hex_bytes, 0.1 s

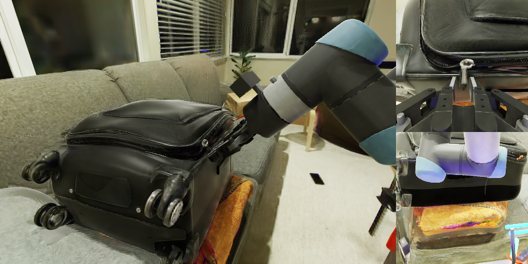R 37 217 379, -63 73 27, 43 4 90, 20. Camera 570, -1 40 91, 100 3 0

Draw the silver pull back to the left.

7FF7FD7AF800800800AAF
